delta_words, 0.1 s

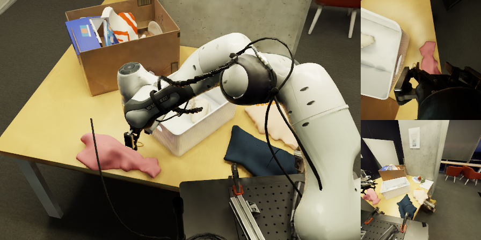R -146 997 803, 2 100 -2, -46 -1 -89, 85. Camera 1153, 0 74 67, 100 0 0

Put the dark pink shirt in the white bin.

R left 15 down 9 tipaway 1 ccw 4 tipleft 2 open 1
